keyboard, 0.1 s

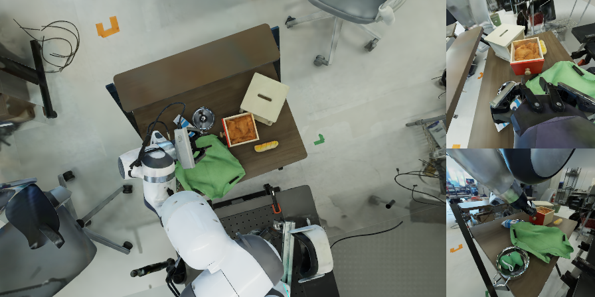R -59 1026 98, 71 63 31, 22 21 -95, 45. Camera 1126, 0 100 6, 100 0 0

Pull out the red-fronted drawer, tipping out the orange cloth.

-
